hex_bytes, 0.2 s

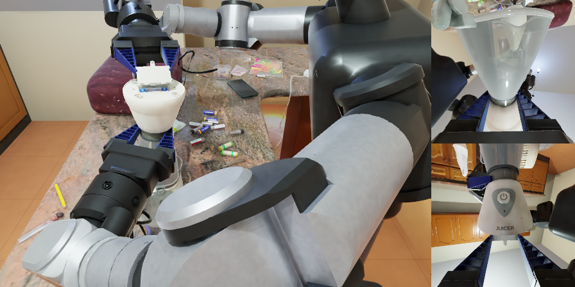R -110 214 515, 27 19 -94, 95 9 29, 56. L -115 324 502, 21 -7 97, -98 -7 21, 54. Camera 588, 0 59 81, 100 0 0

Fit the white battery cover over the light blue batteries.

84080281480D7AE7F482D800800800800800800E05
